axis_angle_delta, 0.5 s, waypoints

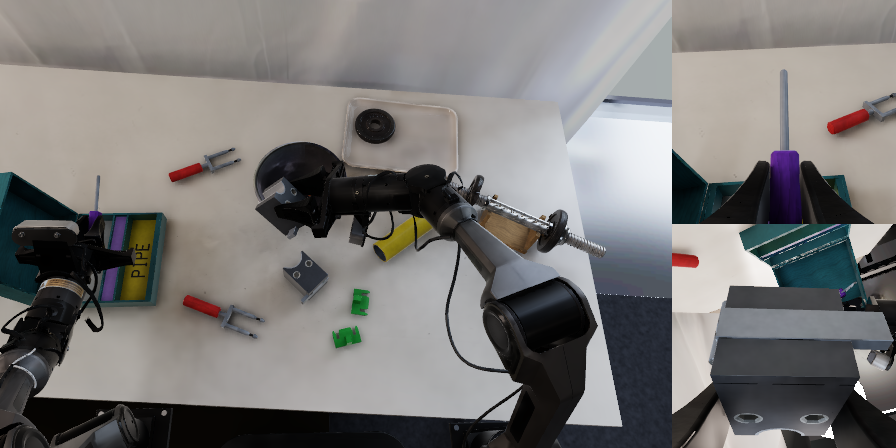R 363 59 210, 5 94 -33, -93 16 34, 52. L 318 381 173, 92 9 -39, 7 -99 -8, 16. Camera 17 0 867, 42 -3 -91, 4 -100 5

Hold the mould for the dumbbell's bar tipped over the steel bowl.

right position: 0.0 0.0 0.0; gripper: 1.1
left position: -0.9 2.1 -9.9; rotation: -0.31 0.95 0.05 18.9; gripper: 0.0
